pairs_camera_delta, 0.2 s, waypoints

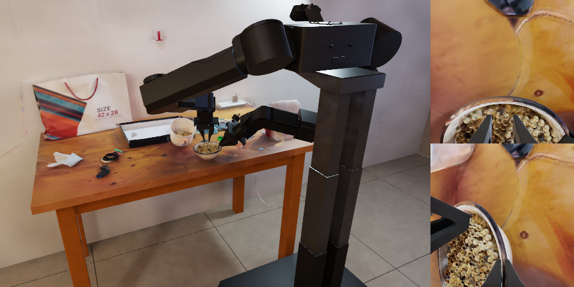R 26 2 1367, -70 51 51, 72 49 49, 3. L -37 -17 1383, 0 89 46, 100 -2 4, 16. Camera 598, 0 -92 -40

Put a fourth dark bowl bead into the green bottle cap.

R: position x=+0 y=+2 z=+0 rotation rx=-0.2 ry=+0.1 rz=-0.3 grip=-3 | L: position x=-1 y=+6 z=+3 rotation rx=+0.0 ry=+0.0 rz=+0.0 grip=+2
